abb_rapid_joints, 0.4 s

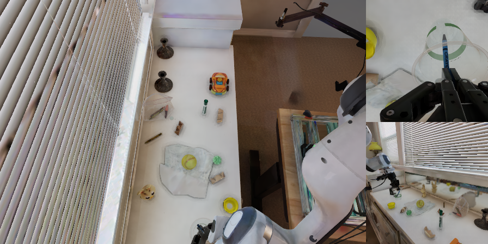R joints 27 22 13 -111 -35 126 111, 520 327 105, 24 -30 -93, 75 66 -2, 6. Camera 580 365 989, 4 -45 -89, -100 -9 0
MoveAbsJ [27.3,21.7,13.0,-111.4,-35.0,126.2,111.4], vmax, fine, tool0;
g_MoveTo 6.2;

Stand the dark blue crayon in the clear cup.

MoveAbsJ [27.3,22.2,12.9,-111.9,-36.0,127.9,112.9], vmax, fine, tool0;
g_MoveTo 16.6;
